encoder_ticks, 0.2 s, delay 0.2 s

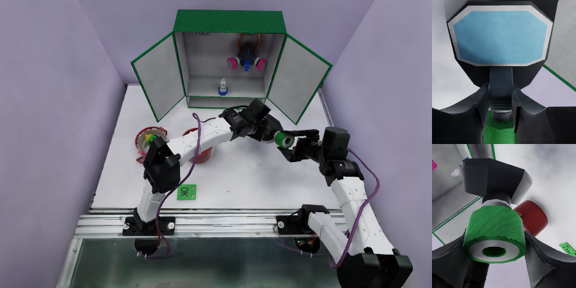R joints -4 47 39 -27 -24 93, 276 -220 201, 75 35 -56, -62 8 -78, 62. L joints -54 119 110 -40 -11 -108, 333 -157 182, 52 -41 -75, 65 -38 65, 26. Camera -107 37 850, 49 0 -87, -1 -100 0
2004,2588,2488,1738,1776,3107,62,1430,3401,3294,1593,1926,821,26

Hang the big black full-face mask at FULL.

2005,2583,2482,1739,1777,3152,21,1434,3399,3291,1599,1927,828,0
